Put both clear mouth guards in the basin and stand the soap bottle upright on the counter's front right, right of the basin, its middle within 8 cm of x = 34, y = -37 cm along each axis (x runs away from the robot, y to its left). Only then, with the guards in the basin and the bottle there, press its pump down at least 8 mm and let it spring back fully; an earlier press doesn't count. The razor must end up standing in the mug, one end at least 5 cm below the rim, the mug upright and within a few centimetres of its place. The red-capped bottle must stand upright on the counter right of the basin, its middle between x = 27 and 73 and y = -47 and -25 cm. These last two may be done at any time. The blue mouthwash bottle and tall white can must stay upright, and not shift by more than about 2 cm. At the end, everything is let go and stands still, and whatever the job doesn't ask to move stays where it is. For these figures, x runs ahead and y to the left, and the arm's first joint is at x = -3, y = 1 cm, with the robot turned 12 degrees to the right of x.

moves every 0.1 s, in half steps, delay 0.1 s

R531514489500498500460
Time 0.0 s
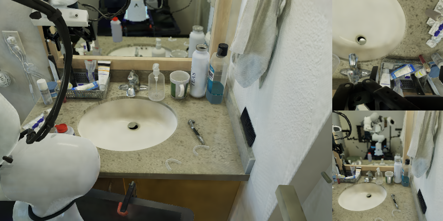C540 R429596437494598518401495490088e441505309

R562530480498496500460
R608550464496490498460
R641564455498486496461
R659572448498482496471
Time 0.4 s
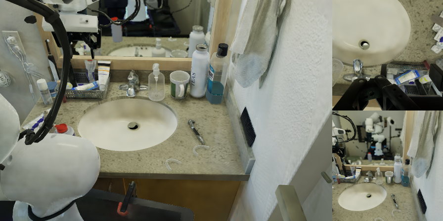C540 R438601434493599515401495489060e442505309

R664574443499480494480
R662576443499478494490
R658578444499476492500
R656582446497476492500
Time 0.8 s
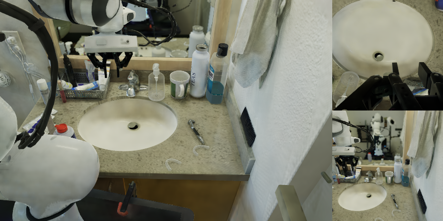C540 R462613426493599512402496481035e445505309

R655586450495476491500
R657592454495476491500
R659596456493474491500
R661600457493474491500
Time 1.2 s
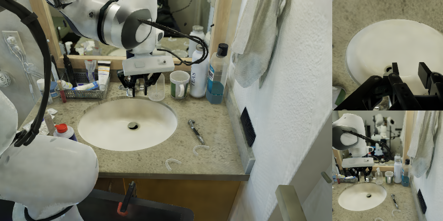C540 R484625417494599509404497471035e448505313

R661604457491474491500
R660606461491476491500
R660610466493476491500
R655618472493478491500
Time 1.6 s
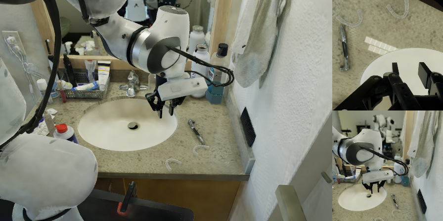C540 R508641407497600505409499460035e455507328

R651626474493480493500
R630626482493482493500
R612624488495484493500
R578604501496488496500
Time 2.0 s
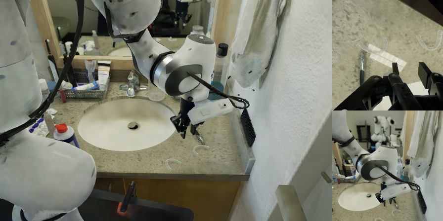C540 R525656402498600502412499453035e461511343

R551584509498490496500
R531552517500494498500
R522526518
R518508518
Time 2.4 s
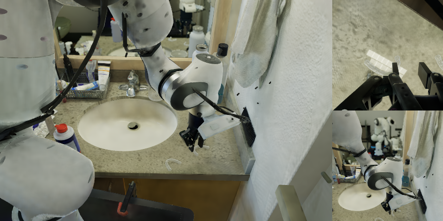C540 R531669400499600498414499450035e466518354

R517500516
R515500513
R513500513
R511502511
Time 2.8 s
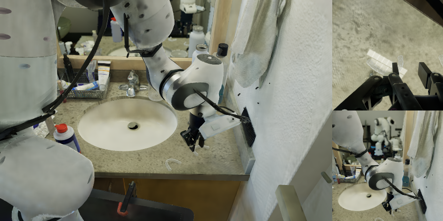C540 R532668401500600499414499449035e467519355

R507502507
R504504504
hold
hold
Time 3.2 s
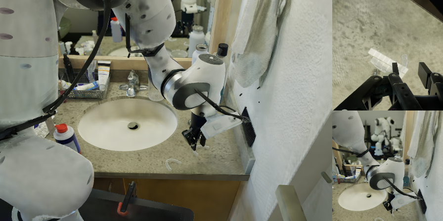C540 R533669402500600500414500449035e468519356

hold
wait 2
R500504500
R502510500
R502516500
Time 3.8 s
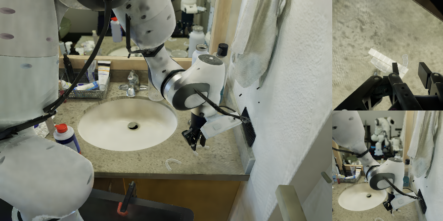C540 R533669402500600500414500449035e468520356

R502520500
R504522500
R504522502
R504522502
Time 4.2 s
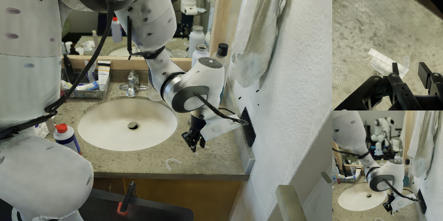C540 R533672402500600500414500449035e469521358

R504522504
R504522502
R504520502
R504518502
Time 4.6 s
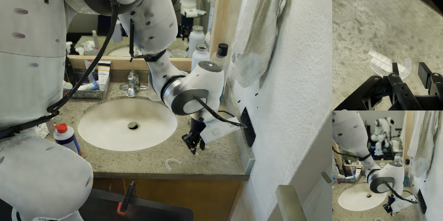C540 R533675402500600500414500449035e470523360

R504518502
R502518502
R502518500
R502518500
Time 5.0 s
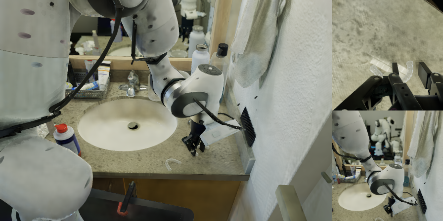C540 R533677403500600500414500449035e471524361

R502520500
R502518502
R500500500
R500500500
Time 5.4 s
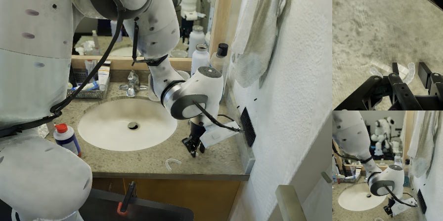C540 R533679403500600501414500449035e472525362

hold
hold
R500500500500500500465
R500500500500500500465
R498500500500500500468
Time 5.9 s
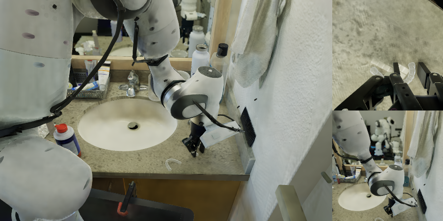C540 R534678403500600501414501449027e472525362

R498502498500500500478
R498502498500500500488
R498502498500500500492
R498502498500500500492
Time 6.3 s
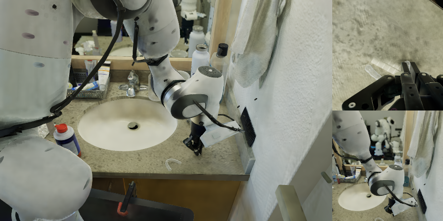C540 R534678403500600501414501449008e472525361

R498502498500500500492
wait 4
R499488488
R498474478
R499464470
R497452464
R495454469
R492460477
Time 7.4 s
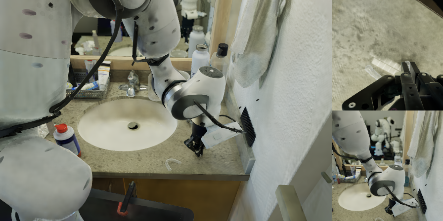C540 R535677401500600501413501450008e472524360

R489468485
R489474487
R489478487
R489478487
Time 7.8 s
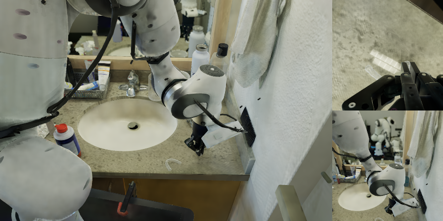C540 R535675400501600502413502450008e471523358

R491480489
R491484493
R492490497
R494496501
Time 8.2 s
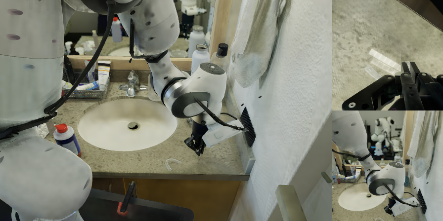C540 R534673398500600501414501449008e470521356

hold
R502504502
R504504500
R504504500
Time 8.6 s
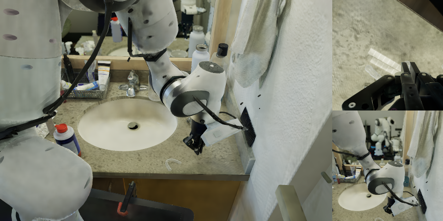C540 R533672398500600501414501448008e470520356

R504504500
R504504502
R504504502
R504504502
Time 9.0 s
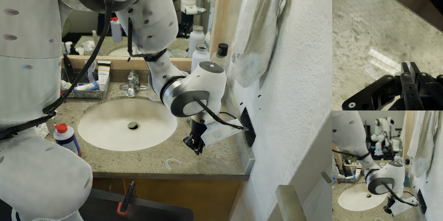C540 R533672398500600501414501449008e470520356

R504504502
R504504502
R504504502
R504504502
R504504502
R504502502
R504502502
hold
